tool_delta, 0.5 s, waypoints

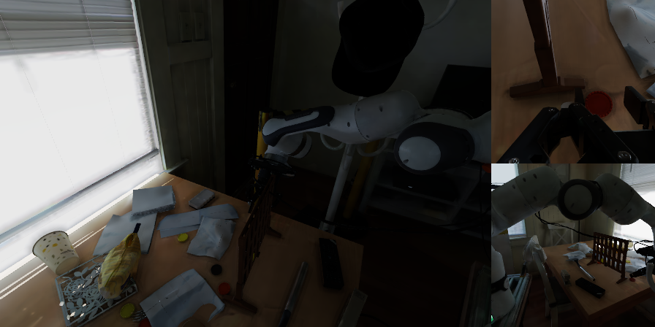R 57 598 632, -31 70 -64, -90 0 44, 48. Camera 642, 1 53 85, 100 -3 0

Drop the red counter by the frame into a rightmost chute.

R487502525500500500499
